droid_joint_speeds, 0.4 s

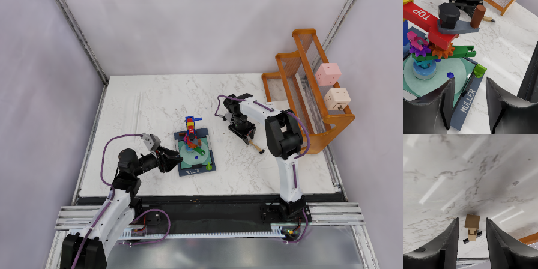R joints 25 127 96 -66 12 -16, 340 -189 21, -2 -21 -98, 67 -73 14, 31. L joints -11 39 8 23 48 -12, 201 130 151, 50 -86 -9, -80 -50 32, 35. Camera -167 28 953, 50 0 -87, -1 -100 -1

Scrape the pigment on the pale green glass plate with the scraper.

[0.00, 0.00, 0.00, 0.00, 0.00, 0.00, 0.68, 0.00, 0.00, 0.00, 0.00, 0.00, 0.00, 0.58]
